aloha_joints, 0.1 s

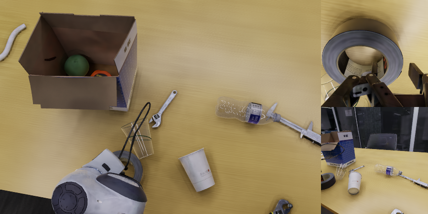R joints 21 3 32 -144 -35 155 71, 313 403 60, 27 5 -96, -21 98 -1, 53. Camera 219 216 989, 33 7 -94, 21 -98 0
[0.360, 0.058, 0.565, -2.509, -0.604, 2.706, 1.238, 0.60]

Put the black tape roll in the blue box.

[0.359, 0.118, 0.549, -2.488, -0.674, 2.727, 1.291, 0.59]
